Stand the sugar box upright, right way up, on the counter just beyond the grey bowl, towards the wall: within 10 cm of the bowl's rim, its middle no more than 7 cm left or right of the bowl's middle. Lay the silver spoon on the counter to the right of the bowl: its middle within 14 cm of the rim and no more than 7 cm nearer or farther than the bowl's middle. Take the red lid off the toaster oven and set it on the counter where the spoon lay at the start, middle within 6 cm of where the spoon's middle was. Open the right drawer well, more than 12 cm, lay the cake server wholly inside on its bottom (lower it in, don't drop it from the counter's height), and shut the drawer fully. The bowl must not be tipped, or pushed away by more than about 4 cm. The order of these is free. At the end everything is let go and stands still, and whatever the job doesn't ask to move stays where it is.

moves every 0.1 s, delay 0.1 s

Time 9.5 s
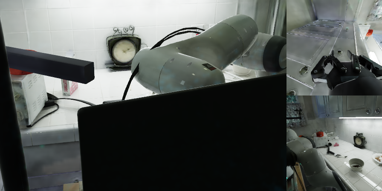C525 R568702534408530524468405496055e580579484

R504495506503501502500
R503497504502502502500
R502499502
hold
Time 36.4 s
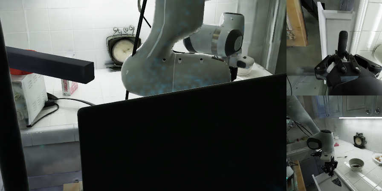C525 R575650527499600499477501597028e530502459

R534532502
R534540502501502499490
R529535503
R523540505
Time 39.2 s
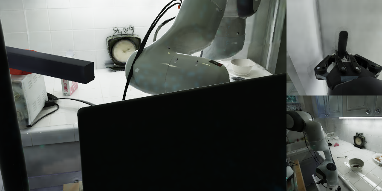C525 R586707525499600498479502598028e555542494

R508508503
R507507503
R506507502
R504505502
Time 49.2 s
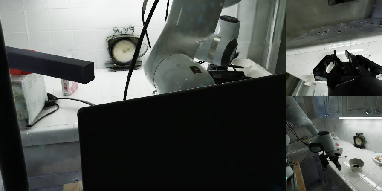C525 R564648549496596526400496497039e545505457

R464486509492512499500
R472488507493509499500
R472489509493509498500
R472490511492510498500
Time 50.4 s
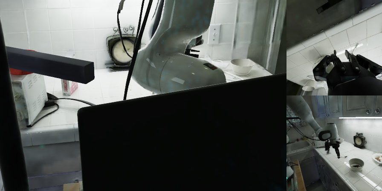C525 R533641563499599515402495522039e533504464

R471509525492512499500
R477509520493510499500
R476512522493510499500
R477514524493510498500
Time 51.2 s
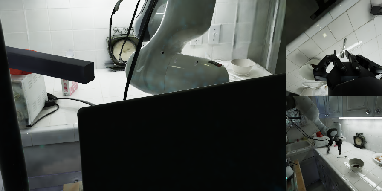C525 R514644576497600507407494537039e533512477

R491513516495508496500
R493512514495507496500
R495511512495506496500
R497510509495505495500
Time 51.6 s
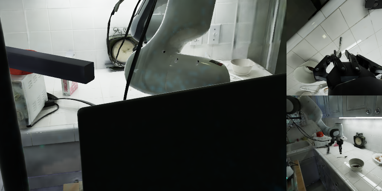C525 R510647581496600505409495542039e533515482

R498509508496504495500
R499508506496504495500
R499507505496504495500
R500507505496504495500
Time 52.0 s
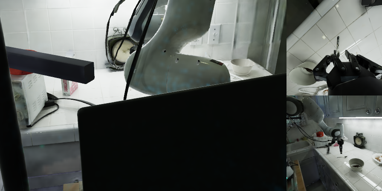C525 R507648584496600503411495544039e532518485

R501506504497504495500
R503506502497503495500
R505505500497503495500
R506505498497502495500
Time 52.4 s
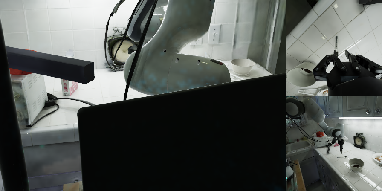C525 R505649585495600502411495546039e532520487

R506504498497502494500
R506504498497502494500
R504503499498502496500
R502502500499502497500
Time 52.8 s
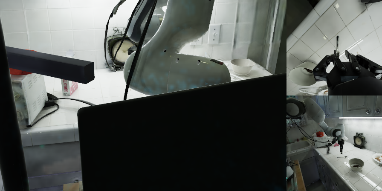C525 R506650585498600501412498547039e531520487

R502501500
hold
hold
hold
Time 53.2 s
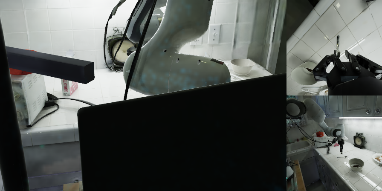C525 R507650585501600500412501548039e530521488

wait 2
R500512500
R501521500500499501500
R501526501
R500527504
R499524507
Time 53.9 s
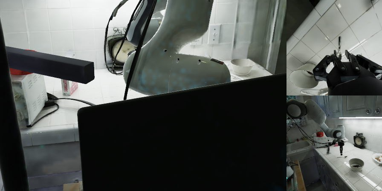C525 R508655584501600498412502547039e531522490

R498520508
R497516508503499501500
R497513507503499501500
R498511507503499501500
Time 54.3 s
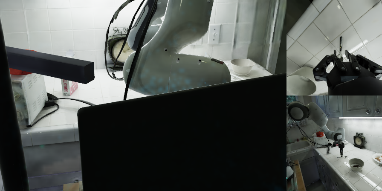C525 R508661584501600497412502547039e531526492

R498510507
R498511507
R498509506503500501500
R498507506
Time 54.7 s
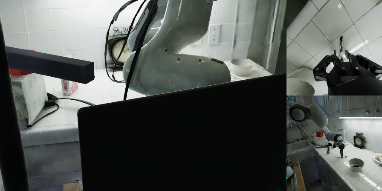C525 R508664584501600497411502546039e531527494

R497504506503500501500
R497502506503500501500
R497501506503500501500
R498500505503500501500
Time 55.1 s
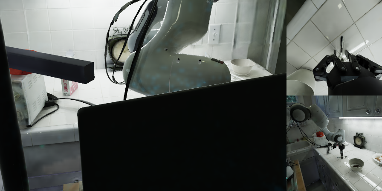C525 R508665584501600498411502546039e531528495

R498501504
R499501501
hold
hold
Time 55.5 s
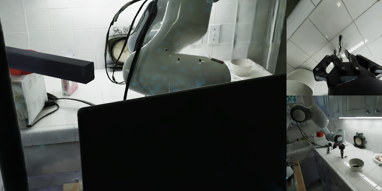C525 R508665586500600500411500546039e531529495

hold
R500499498
R500499498
R500499498
R500499498
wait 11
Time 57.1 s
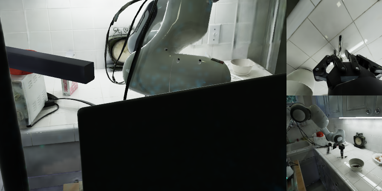C525 R507665586500600500411500546039e531528495

hold
hold
hold
R501501500500500500460
R500500500500500500460
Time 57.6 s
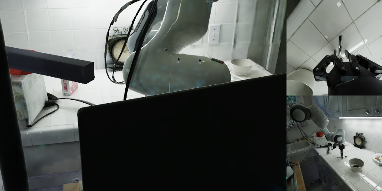C525 R507665586500600500411500546037e531528494

R500500500500500500464
R500500500500500500474
R500500500500500500484
R500500500500500500493
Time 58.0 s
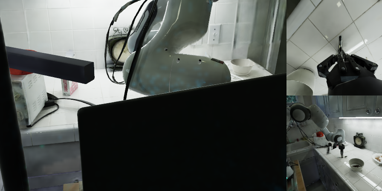C525 R508665585500600500411500546006e531528494

R500500500500500500494
R501479500500497500494
R502459500500494500494
R510439501499490500494
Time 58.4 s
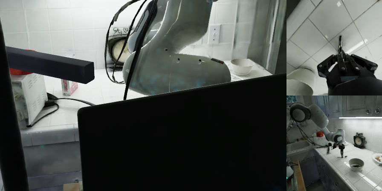C525 R508663586501600501411500546006e531527493

R519427498498488501494
R536433497497486501494
R550443497497485502494
R553465498497486502494
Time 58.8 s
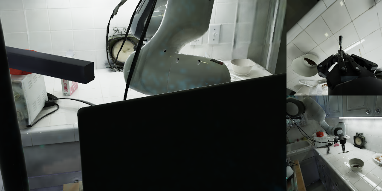C525 R515644589503600503407501537006e532519486

R550483500497488503494
R545494502496489504494
R527498503496492504494
R527499506497492504494
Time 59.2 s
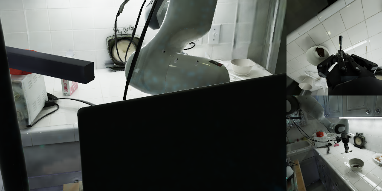C525 R532637588504600502404503527006e536516481

R529500509497492504494
R537502511497491505494
R530503510497493505494
R532503511498493505494
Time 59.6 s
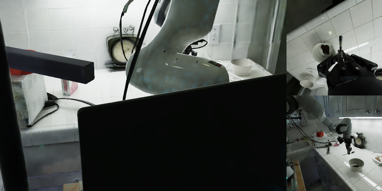C525 R541636589504600502403504522006e539517481

R534503512498493505494
R539503513498492505494
R530503511498493505494
R532503512498493505494
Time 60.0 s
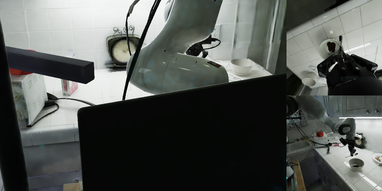C525 R554636591504600502401504516006e543519482

R534503512497492505494
R539503513497492505494
R531503512498493505494
R533504513498493505494
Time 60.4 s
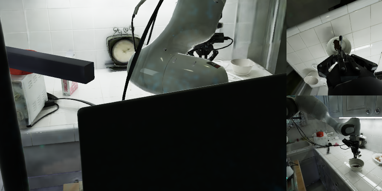C525 R564636592504600501401504511006e546522483

R535505513498492505494
R541504513498492505494
R532504512499493505494
R534505512499493505494
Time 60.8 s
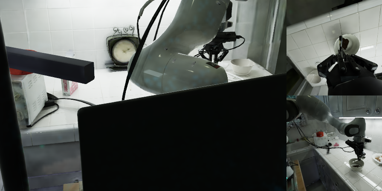C525 R575635594504600501400504506006e550525485

R536506512499493505494
R542507513499492505494
R534507512499494505494
R535513512499493505494
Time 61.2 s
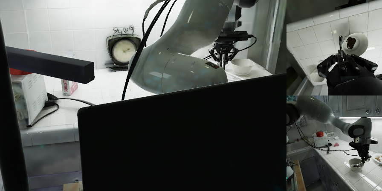C525 R588635596504600501400504500006e554530487

R536518512499492505494
R540521513499490505494
R532519511499492505494
R524529510499492504494
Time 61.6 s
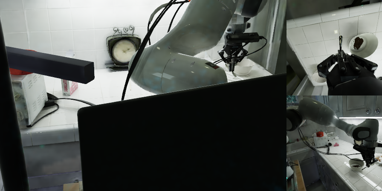C525 R598638598504600501400504494006e558537489

R517539509499491504494
R513545508499490503494
R511539507499492503494
R509536508500493502494
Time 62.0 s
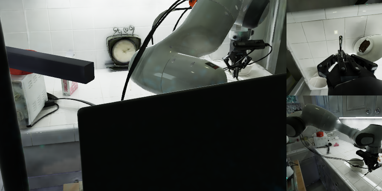C525 R603647599501600499401501488006e561545492

R508531509501494501494
R506528509501495501494
R506526508501495500494
R506523508501495500494
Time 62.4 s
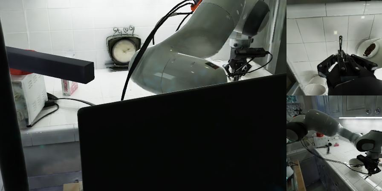C525 R603654599500600499401500485006e562550493

R506520508501496500494
R505518508501496500494
R506517508501496500494
R506517507502496500494
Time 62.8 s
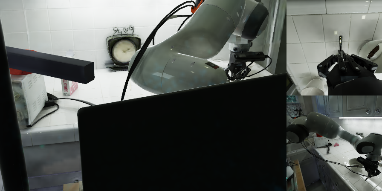C525 R603659599500600498401500483006e562553494

R506517507502497501494
R506515506501497501494
R505512506501497501494
R505510506501497500494
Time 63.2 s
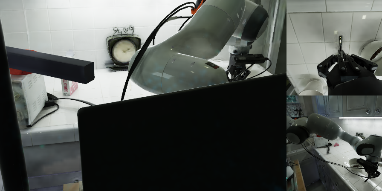C525 R603662599500600499402500482006e563554495

R505508506
R505508506
R505508506
R505507506
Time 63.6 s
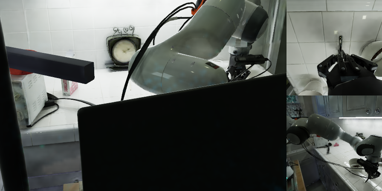C525 R604662599501600499402500481006e563555495

R504505505
R502503503
hold
hold
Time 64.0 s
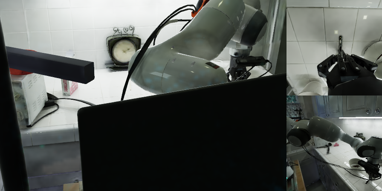C525 R605664601501600500402500480006e563558496

R499498500
R499498499
R499499498
R499499498
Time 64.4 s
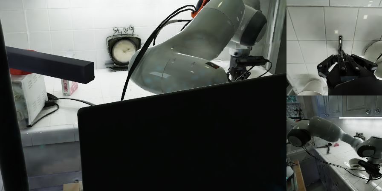C525 R605664601501600500402501480006e563558496

R499499498
R499499498
R499499498
R499499498
R499499498
R499499498
R499499498
R499499498
R499499498
R499499498
R499499498
R499499498500500501540
R499499498500500501540
R499499498500500501540
R499498498500500501538
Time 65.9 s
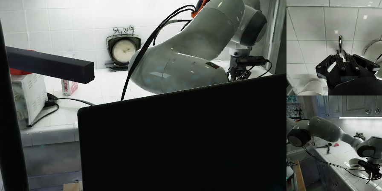C525 R605664601501600500402501480022e563558496

R499477498500499501528
R499456498500498501519
R498436496500496501509
R495423494500494501500
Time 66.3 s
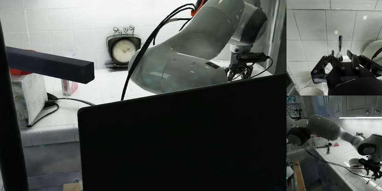C525 R605658601501600500402501479054e562555495

R479425490500492501500
R464433486500491501500
R454452483500492501500
R450469481500493501500
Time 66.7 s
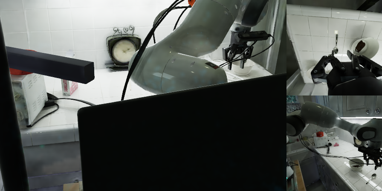C525 R601635601501600500404501473054e559541491

R451479480499494501500
R464489485500496501500
R465491488502497501500
R463491490503497501500
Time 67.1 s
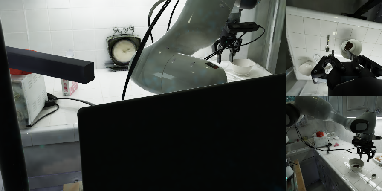C525 R587627595500600497406499466054e554529486

R458490491503497500500
R466491494503498500500
R464489494503498499500
R462489495504498499500
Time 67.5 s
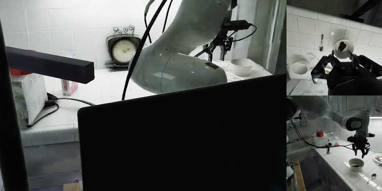C525 R577625592500600496407498462054e550523482

R456488495504498500500
R464490497504499500500
R463489496504499499500
R461488496504498499500
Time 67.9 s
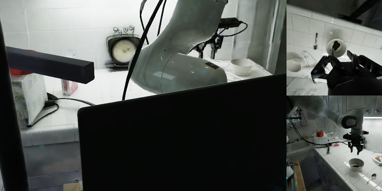C525 R567622589499600496409498459054e547518479

R456487496504498499500
R463489499504498499500
R462488499504498499500
R460488498504498499500
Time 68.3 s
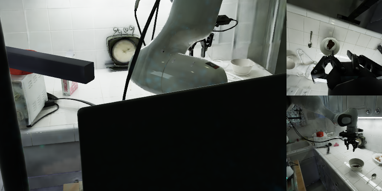C525 R554619585499600496410498456054e541513475

R456487498504498499500
R464489500504499499500
R462488499504498499500
R460487499504498500500
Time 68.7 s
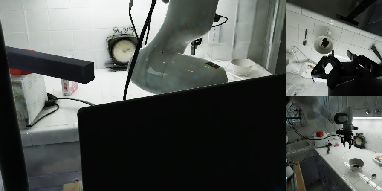C525 R544616583500600496412498453054e537510472

R455486499504498500500
R463488501504499500500
R462487500504498500500
R460487499504498500500
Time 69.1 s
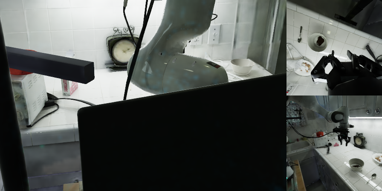C525 R532613580500600496414498450054e532507469

R455486498504497500500
R463488499504498499500
R461487499504498499500
R459486498504498500500
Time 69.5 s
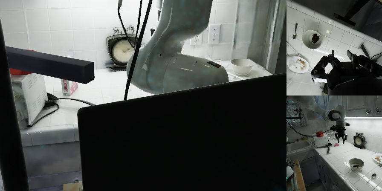C525 R521610577500600497416498446054e527504466

R454485498504498500500
R462487499503498500500
R461487498503498500500
R459486497503498500500
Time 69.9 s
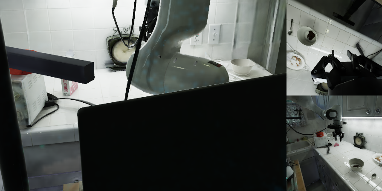C525 R510607574500600498417499444054e523503463

R455485496502498500500
R462486497
R460486496502498500500
R459485496502498500500
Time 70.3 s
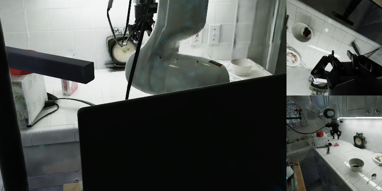C525 R499604572500600499419500441054e520501460

R454484494501497501500
R462486496
R460485496501498500500
R458484497502498500500
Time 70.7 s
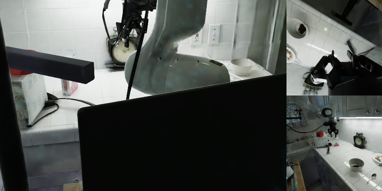C525 R489601569500600499421499438054e517501459

R452483496502497501500
R460484499
R459482499501498501500
R457481499501498501500
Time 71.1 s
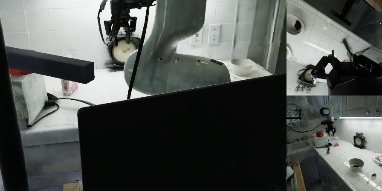C525 R477599566501600499424500435054e514500457

R451480499501497501500
R459483501
R457483501501498501500
R456483501501498501500
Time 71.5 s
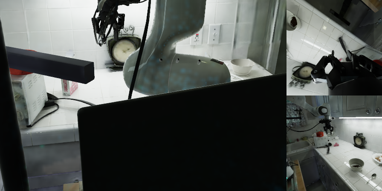C525 R465595562501600499426500432054e512500456

R451483501501497501500
R459486503
R457487504501497501500
R456488505501497501500
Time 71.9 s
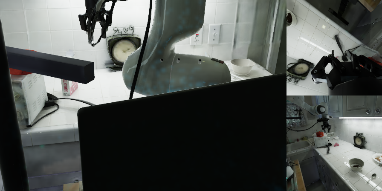C525 R454591559501600499428500430054e511500456

R450488504501497501500
R458489506
R456490505501497501500
R454489505501497501500
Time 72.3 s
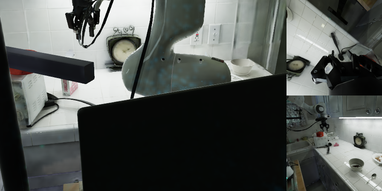C525 R443589556501600500431500428054e509501458

R449489504500497501500
R456490506
R454491506500498502500
R453492506501497502500
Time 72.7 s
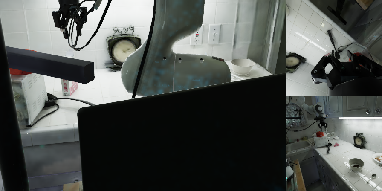C525 R432587553501600499434501425054e508503462

R448492505501497502500
R456493506
R454493505500498501500
R452493505500498501500
